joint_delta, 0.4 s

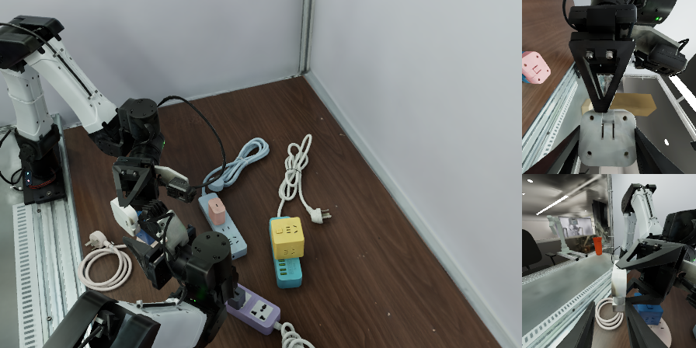R joints 42 109 53 58 -84 5, 171 -18 198, -59 81 -1, 81 59 -6, 39. L joints -43 98 42 54 71 -89, 166 29 205, -41 -91 -1, 2 -2 100, 65. Camera 185 -572 896, 24 64 -73, 94 -35 0

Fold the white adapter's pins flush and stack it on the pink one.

R425316363357654416501 L488481568214458799459
